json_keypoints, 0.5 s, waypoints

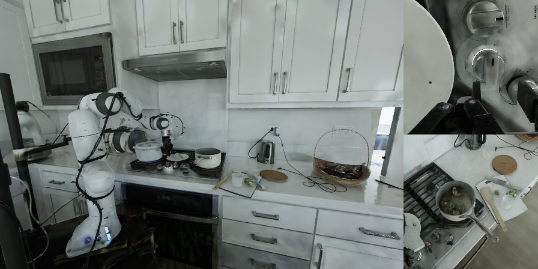R 444 255 112, 0 0 -100, -82 -57 0, 39. Camera 55 -817 473, 55 82 -17, 83 -56 0
{"arm": {"points": [443.8, 254.5, 231.5, 467.7, 271.7, 111.6, 419.5, 238.2, 111.5]}}

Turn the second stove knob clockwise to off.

{"arm": {"points": [442.4, 256.1, 172.1, 466.6, 273.2, 52.2, 418.9, 239.5, 52.0]}}
